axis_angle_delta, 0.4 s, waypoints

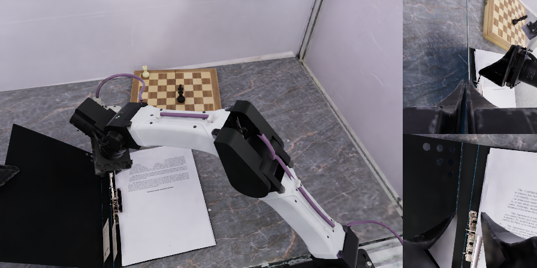R 346 141 56, 44 29 -85, 14 -96 -25, 31. L 302 316 180, 86 -33 -40, 0 -76 65, 2. Camera -116 14 717, 62 -15 -77, -22 -98 1

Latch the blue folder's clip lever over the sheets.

right position: -0.2 -0.2 -1.1; rotation: -0.89 0.46 0.00 1.2; gripper: 2.2
left position: 0.0 0.0 0.0; gripper: 0.0
